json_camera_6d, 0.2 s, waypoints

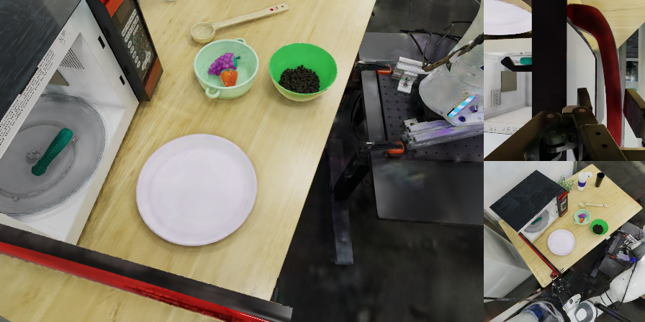R 31 251 404, -83 -21 52, -46 79 -40, 33. Camera 637, 0 -45 -89
{"arm": {"position": [0.031, 0.251, 0.404], "rotation": [0.327, 0.573, 0.752, -0.457, 0.792, -0.405], "gripper": 0.033}}

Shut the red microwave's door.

{"arm": {"position": [0.017, 0.259, 0.412], "rotation": [0.342, 0.574, 0.744, -0.487, 0.786, -0.381], "gripper": 0.033}}
